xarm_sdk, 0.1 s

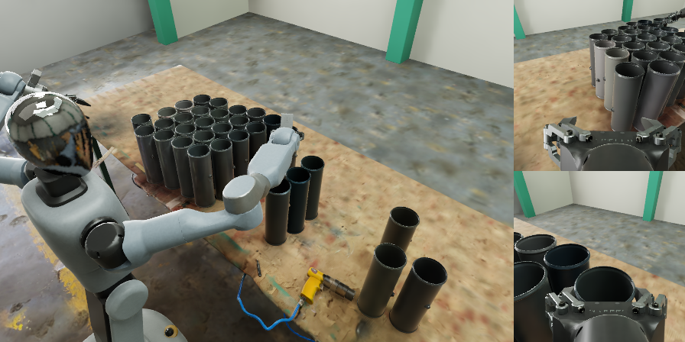R 824 -109 252, 71 51 -48, 59 -81 0, 87. L 305 568 302, 72 -40 -56, -49 -87 -1, 103. Camera -146 -866 1080, 55 53 -64, 69 -72 0
right.set_servo_cartesian([824.0, -108.9, 251.8, 179.6, -61.1, 36.3])
right.set_gripper_position(720)
left.set_servo_cartesian([305.2, 567.7, 302.2, -179.2, -55.8, -30.3])
left.set_gripper_position(850)

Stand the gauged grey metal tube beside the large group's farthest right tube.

right.set_servo_cartesian([824.7, -106.8, 259.5, 179.5, -61.9, 36.5])
right.set_gripper_position(381)
